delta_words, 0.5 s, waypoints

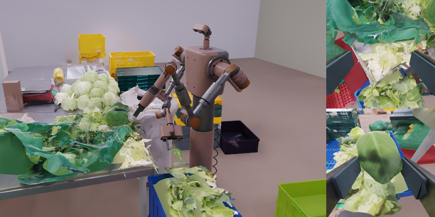R 64 848 1605, 10 52 -85, -99 -1 -12, 56. L -128 534 1416, -56 81 15, 27 1 96, 78. Camera 825, 0 34 94, 100 0 0

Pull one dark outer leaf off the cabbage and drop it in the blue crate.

R right 19 down 70 away 1 tipaway 2 close 5 L right 0
